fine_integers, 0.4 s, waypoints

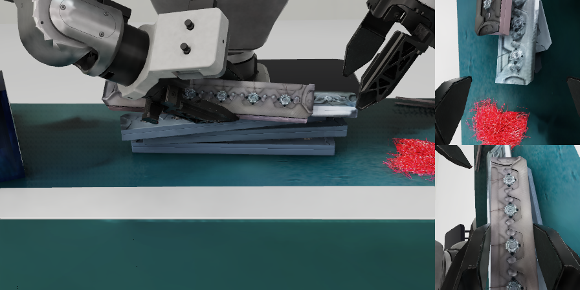R 212 10 65, -40 77 -50, 68 -11 -72, 35. L 190 131 71, -2 -48 -88, -100 2 1, 82. Camera 709 25 264, -89 -5 -45, -5 100 -2
21214,973,6469,-17986,-10654,-601,3479,19042,13134,7111,19233,-19497,4769,8180

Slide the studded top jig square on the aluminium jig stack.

20148,2186,7197,-18337,-13626,-4224,2482,19033,13144,7093,19226,-19502,4768,8180
